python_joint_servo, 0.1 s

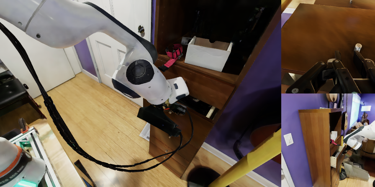R joints -2 18 -23 -123 65 164 -90, 591 -297 -167, 52 -8 -85, -9 99 -15, 29. Camera 225 -475 318, 49 53 -70, 71 -70 -3
arm.servo_j([-0.030, 0.317, -0.405, -2.151, 1.143, 2.858, -1.575])
arm.gripper.move(0.029)

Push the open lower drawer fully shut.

arm.servo_j([-0.076, 0.415, -0.340, -2.008, 1.267, 2.871, -1.666])
arm.gripper.move(0.030)
